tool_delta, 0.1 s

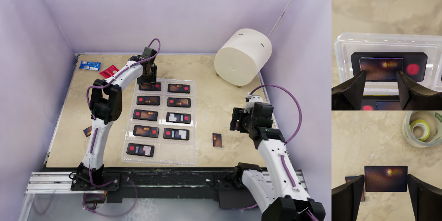R 344 760 349, 7 74 67, 99 0 -11, 69. L -97 824 624, 0 89 46, 100 2 -3, 49. Camera 859, 0 88 48, 100 -1 0

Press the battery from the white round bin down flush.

R479434492494494508487 L501502509499503501499
